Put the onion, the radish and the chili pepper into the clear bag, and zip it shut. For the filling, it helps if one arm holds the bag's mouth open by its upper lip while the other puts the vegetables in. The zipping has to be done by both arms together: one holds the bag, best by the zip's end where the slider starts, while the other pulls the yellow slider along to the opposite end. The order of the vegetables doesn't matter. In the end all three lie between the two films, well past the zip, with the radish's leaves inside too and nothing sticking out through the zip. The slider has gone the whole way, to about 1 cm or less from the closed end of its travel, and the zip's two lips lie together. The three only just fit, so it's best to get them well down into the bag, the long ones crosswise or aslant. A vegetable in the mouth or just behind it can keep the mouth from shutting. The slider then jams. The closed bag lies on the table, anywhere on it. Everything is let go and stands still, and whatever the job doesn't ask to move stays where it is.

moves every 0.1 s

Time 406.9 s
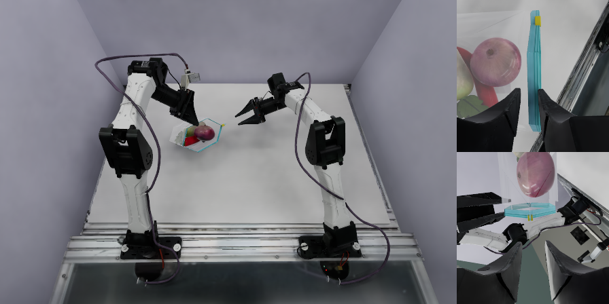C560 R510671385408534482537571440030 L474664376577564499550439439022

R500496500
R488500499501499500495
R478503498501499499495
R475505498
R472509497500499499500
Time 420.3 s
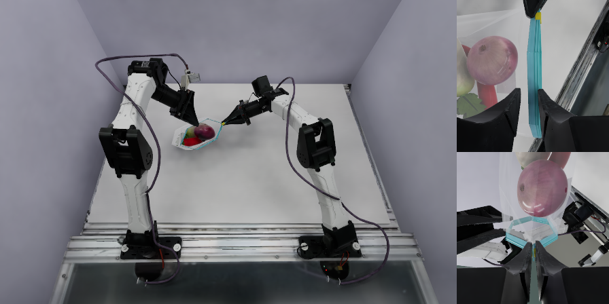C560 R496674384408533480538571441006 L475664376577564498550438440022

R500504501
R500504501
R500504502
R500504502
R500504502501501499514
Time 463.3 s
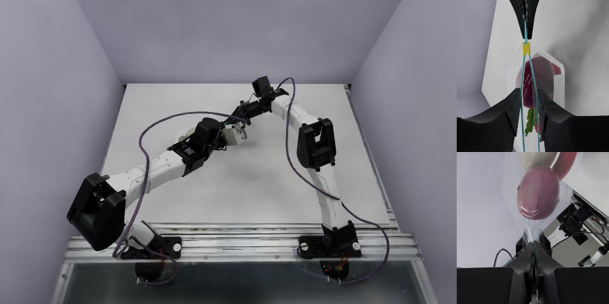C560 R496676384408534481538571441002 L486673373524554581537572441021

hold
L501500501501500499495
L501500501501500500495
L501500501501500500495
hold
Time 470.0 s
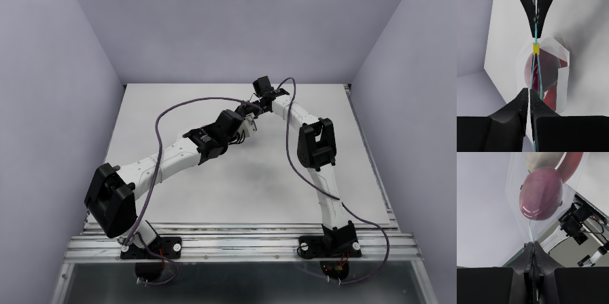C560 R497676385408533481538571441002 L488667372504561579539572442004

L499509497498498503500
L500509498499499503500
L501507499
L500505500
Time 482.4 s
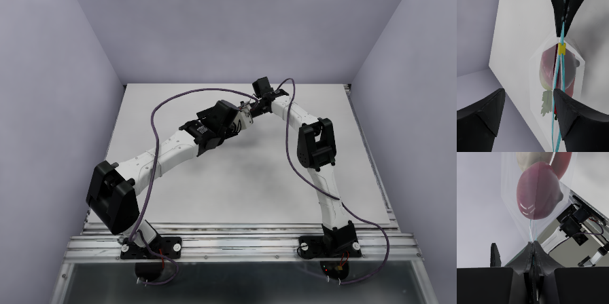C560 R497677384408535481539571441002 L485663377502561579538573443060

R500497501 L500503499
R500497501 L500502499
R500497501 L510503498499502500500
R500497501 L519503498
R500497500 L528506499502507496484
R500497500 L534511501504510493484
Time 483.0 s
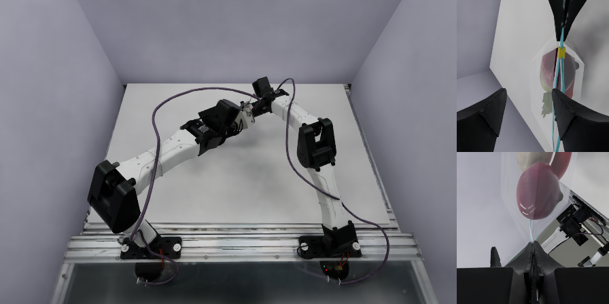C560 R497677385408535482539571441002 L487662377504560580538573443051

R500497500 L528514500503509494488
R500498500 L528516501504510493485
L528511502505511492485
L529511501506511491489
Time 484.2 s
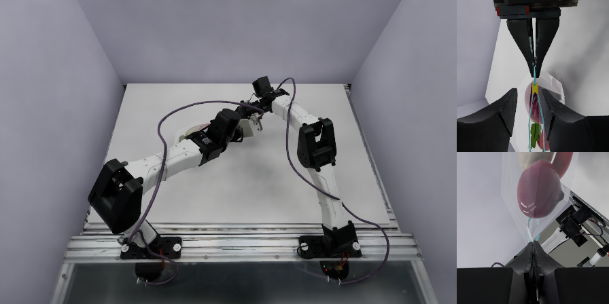C560 R496676385408535482538571441002 L498668379523553581537572442030

L503511503
L504510502
L504510501
L504510501
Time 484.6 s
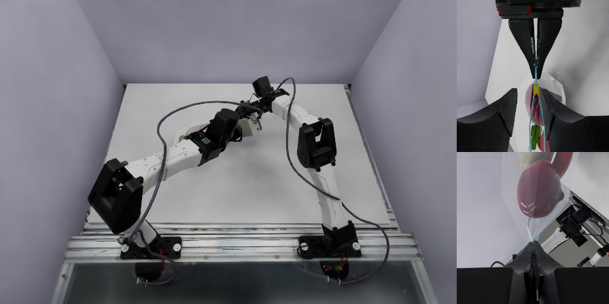C560 R496676385408535482538571441002 L498669379524552582538573443030

L503511500
L503510500
L502508500
L502504501
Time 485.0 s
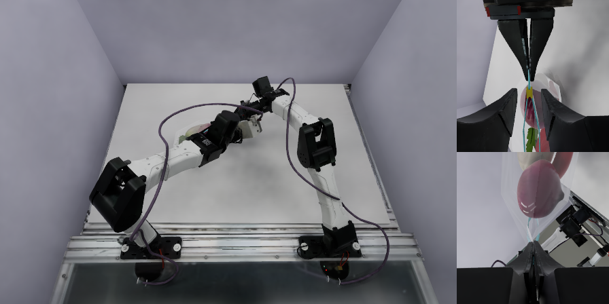C560 R496676385408535482538571441002 L498671379524553581537572442030

hold
hold
hold
hold
hold
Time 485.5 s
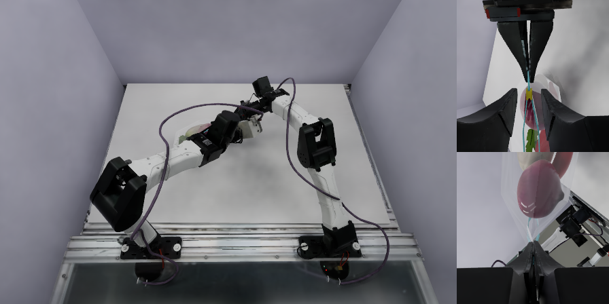C560 R497676385408535482538571441002 L498671380525553581537572442030

L500500499500500501488
L500499499500500501488
L500499499500500500474
L500499499500500500481
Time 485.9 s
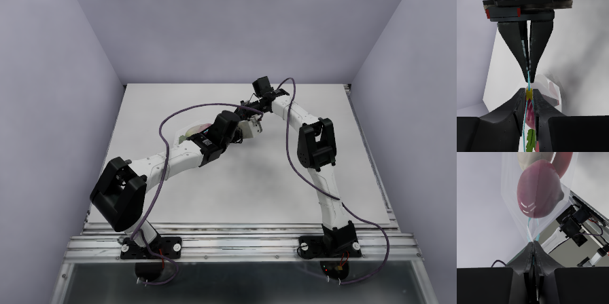C560 R497676385408535482538571441002 L498671380525553581537572442009

L500499500500500500490
L500499500500500500495
L500499500500500500495
L500499500500500500495
L497499498
L494499496
L492499494
L489499492
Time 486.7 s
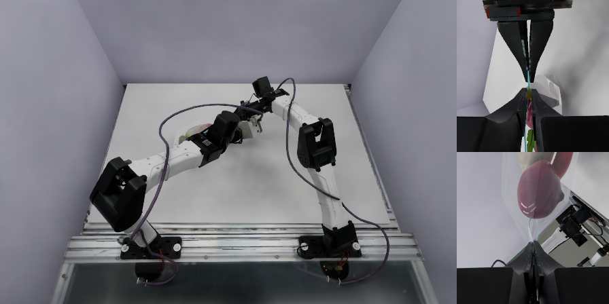C560 R496676385408535482539571441002 L498671379525553581537572442007

L486499490
L485499489
L487499492
R502499502 L488499492
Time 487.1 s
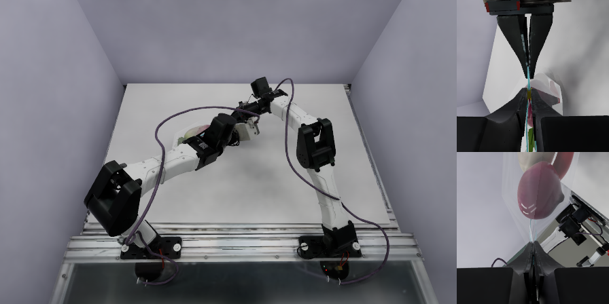C560 R495676383408535481539571442002 L496671378525552582538572442007

R502499503 L488499492
R502499503 L487499492
R502499502 L486499492
R502499502 L486499492
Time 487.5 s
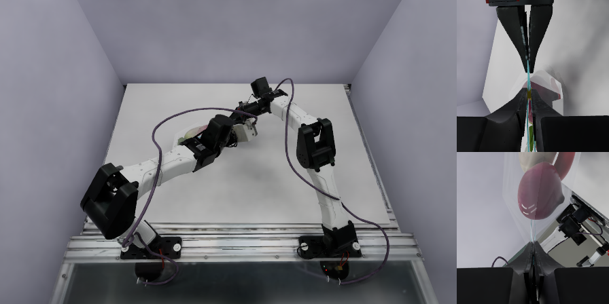C560 R495676383408535481539571442002 L494671376525552582538572442006

R502499502 L487499492
R502499502 L489499493
R502499502 L491499495
R501499502 L492499496
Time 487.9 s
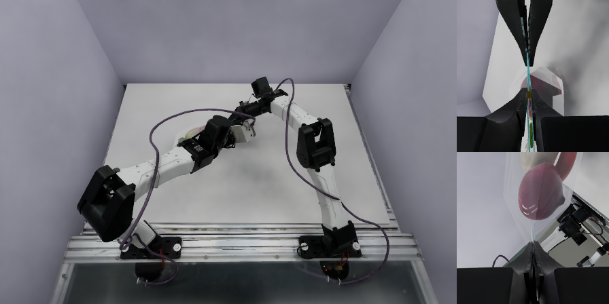C560 R496676384408534481539571441002 L493671376526552581537572442006

L493499496
L494499496
L495499497
L497500499
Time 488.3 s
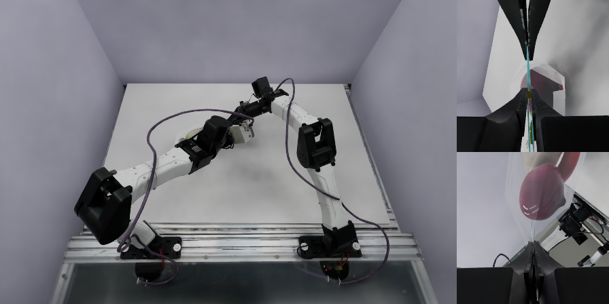C560 R496676384408534481538571441002 L492671375525553581537572442006

L498500500
hold
hold
L495501498
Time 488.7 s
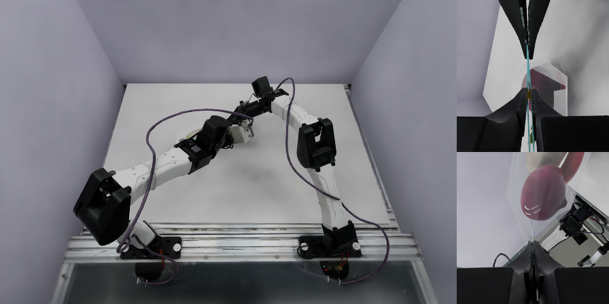C560 R496676384408534481538571441002 L491670375525552581537572442006

L492502495
R500502500 L488502493
R500503500 L487503491
R500503500 L487503491
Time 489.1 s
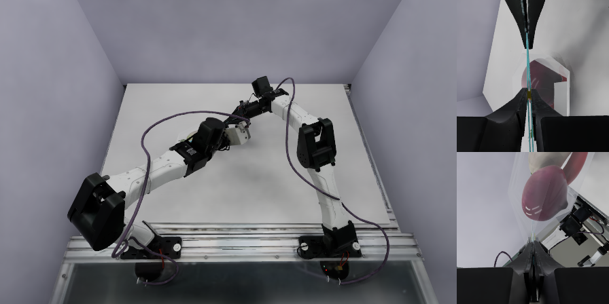C560 R496675384408534481538571441002 L488670372525552581537572442006

R500502500 L486503491
R500503500 L483502489
R500503500 L480503487
R500503500 L476502484
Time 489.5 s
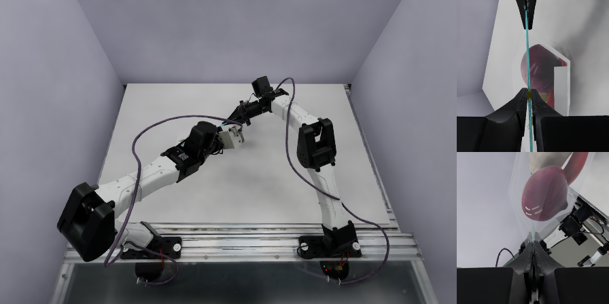C560 R496675384408534481538571441002 L483670369526552581538572442006

R500502500 L473502482
R500502500 L471502481
R500502500 L471502481
R500502500 L472502482
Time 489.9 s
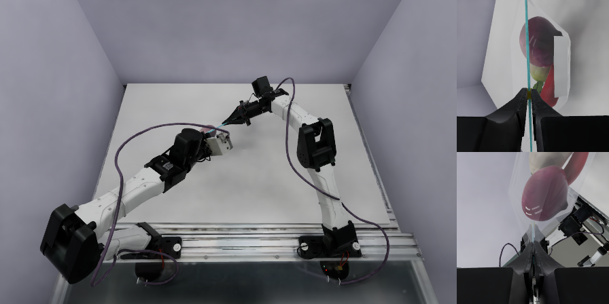C560 R496675384408534481538571441002 L475670363526552581538572442006

R500502500 L472502482
R500502500 L474502484
R500502500 L477502486
R500502500 L482502489
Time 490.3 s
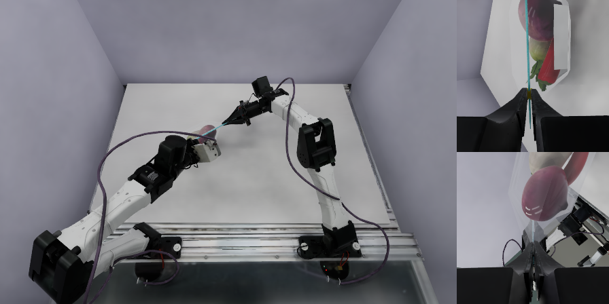C560 R496675384408534481538571441002 L466670357526552581538572442006

R500502500 L489502494
R500502500 L491502495
R500502500 L493502496
L492502496
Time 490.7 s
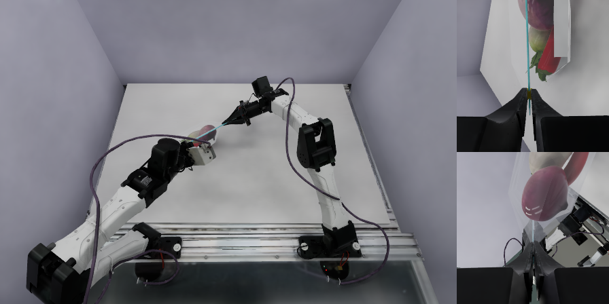C560 R496676384408534481538571441002 L462670355525552581538572442006

L493502496
L493502497
L494502497
L494502497
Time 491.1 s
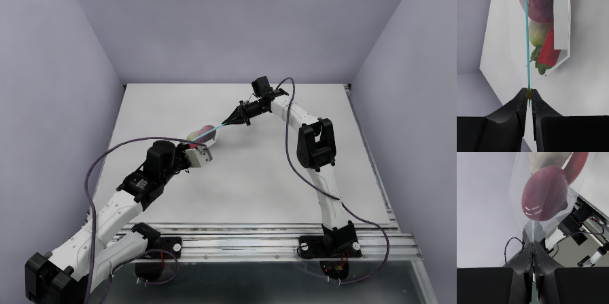C560 R496676384408534481539571441002 L459670353526552581538572442006

L496502499
R501502501 L496502500
R502502502 L497502501
R502502502 L497502501
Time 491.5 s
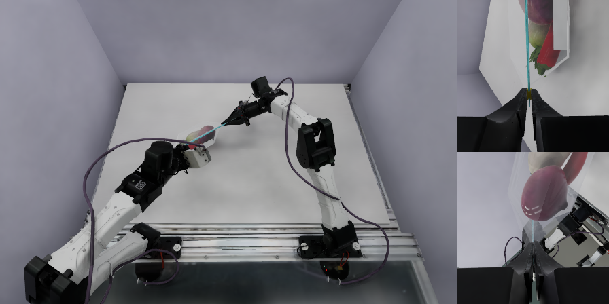C560 R495676384408534480539571442002 L459670352527552581538572442006

R502502502 L497502501
R502502502 L497502501
R502502502 L497502501
R502501502 L497502501
R502501502 L498502501
R502501502 L497502501
R502501502 L498501501
R502501502 L498501501
R502501502 L498501501
R501501501 L498501501
L497501500
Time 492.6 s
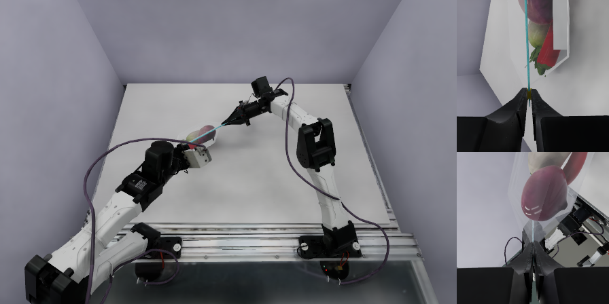C560 R495676384408534481539571442002 L459670353527552581538572441006

L497501500
L497501499
L497501499
R501508502503504502498 L493509506503502503495
R501515504507508504498 L490517513507506506495
R501522506511512507498 L486527520511511507495
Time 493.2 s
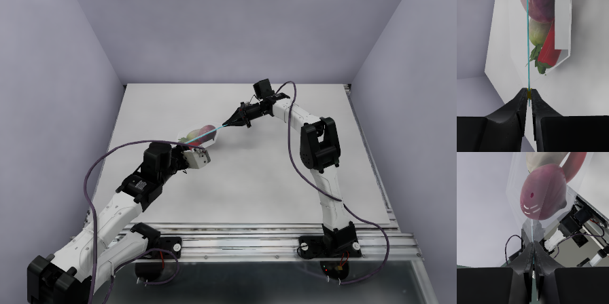C560 R497676383406531485534575443003 L458671355529549583533576444006

R498530511515515507498 L485534524514514508495
R496538514516517507498 L485539527515515508495
R496545515515519505498 L486546527513515508495
R496543515514519505498 L488541527514515507495
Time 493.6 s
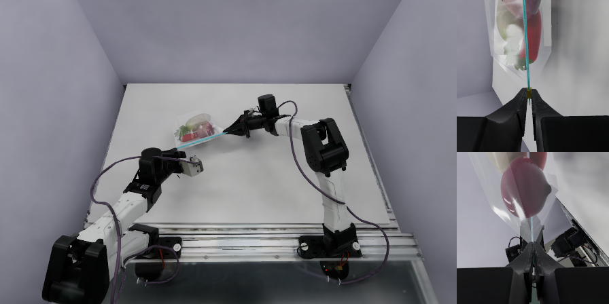C560 R497689382404529503524582448002 L453687362538545581519582446006

R498522521518517508498 L491515530522515505495
R498505522520514509498 L494497527524513504495
R499500520518512508498 L496491523522511503495
R499497515513508506514 L498486514517508502514
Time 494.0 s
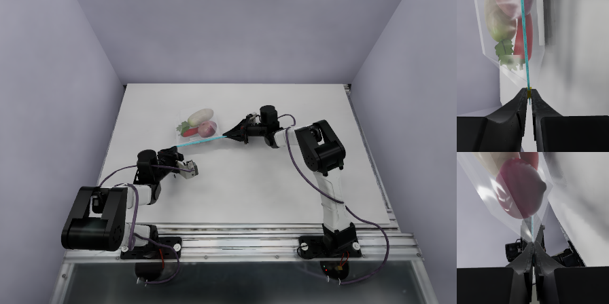C560 R497694385404524518514589458003 L451694369546536581510588455007

R498497512509505505513 L499485507513505501510
R498498509505504503511 L500485502510503500509
R493501500 L512481502510507498500
R485504490499496502500 L517480502509509497500
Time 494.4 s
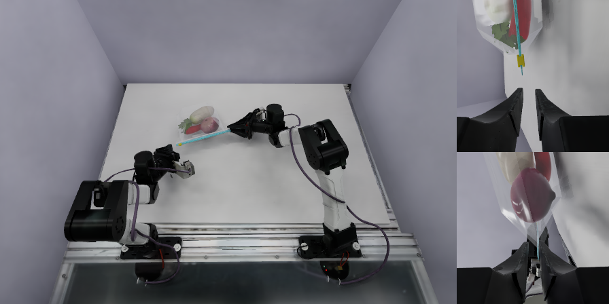C560 R501693392407520529509593464014 L446695370540536584509590458017

R482504486498494502500 L518482502508509497500
R483504486498494502515 L517484501507509497514
R487503488498495502515 L516486500506508497514
R493498493499496502512 L513489500505507497511
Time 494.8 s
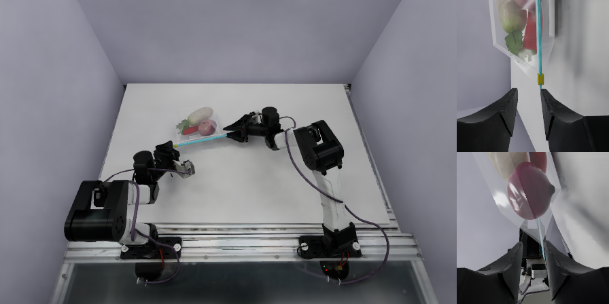C560 R497695388405520525509592462029 L448692371543531585509592462030

R499495499 L510493499503505498500
R502496501 L507496499501503498500
R502497502 L504500499
R510493500 L497497491
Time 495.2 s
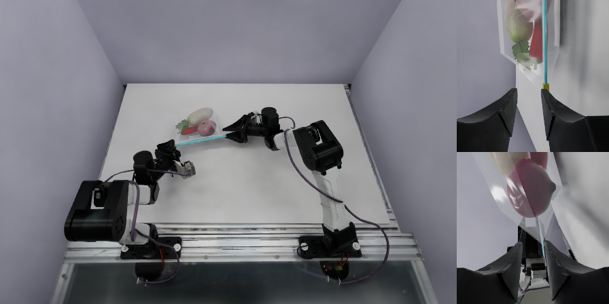C560 R497695387405519523509592462029 L450690371547528583508593464030

R518490497 L490493483
R526482495 L486484477
R531473494 L483478476
R530456494 L484474477496499501500
